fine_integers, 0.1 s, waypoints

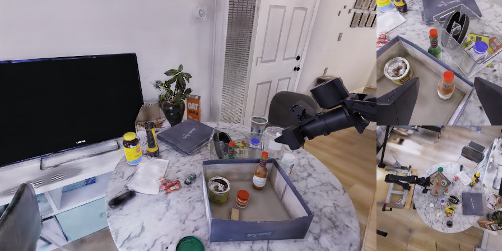R 359 2 281, 74 -4 -67, -7 -100 -1, 60. Camera 181 588 599, 66 -59 -46, -67 -74 -1
35895,246,28095,28497,-987,12748,6038

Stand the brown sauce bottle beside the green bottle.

37011,-438,20770,28484,-1650,12365,5839
